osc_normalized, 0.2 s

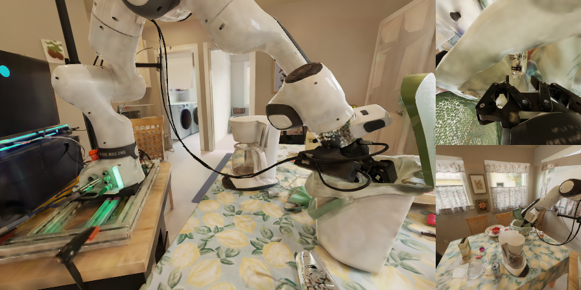R 692 -284 172, 60 -1 -80, -18 97 -16, 63. Camera 268 -629 407, 12 96 -27, 99 -14 -4

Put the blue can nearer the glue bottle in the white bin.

[-0.003, 0.036, 0.154, -0.012, 0.023, -0.014, -0.57]
